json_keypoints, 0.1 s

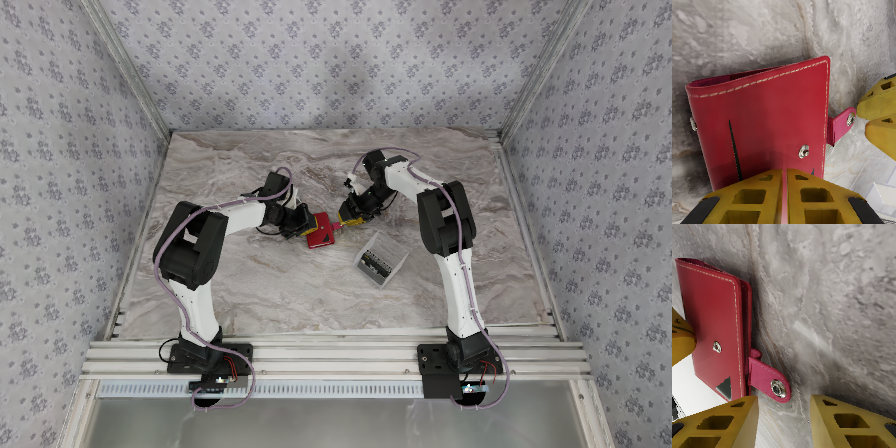R 379 -31 24, -22 63 -74, 27 -69 -67, 26. L 355 64 30, 16 -63 -76, 14 -75 65, 0. Camera -167 -1 955, 50 0 -87, 0 -100 0
{"right": {"points": [405.5, -106.6, 113.1, 372.8, -14.9, 39.2, 385.3, -46.6, 8.6]}, "left": {"points": [335.4, 139.1, 121.3, 356.1, 56.1, 36.5, 353.3, 71.0, 23.5]}}

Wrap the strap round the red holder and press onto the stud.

{"right": {"points": [403.5, -93.7, 110.9, 370.4, -2.5, 36.9, 382.4, -33.3, 7.0]}, "left": {"points": [330.6, 144.3, 118.6, 347.7, 62.7, 31.7, 344.6, 78.0, 19.1]}}
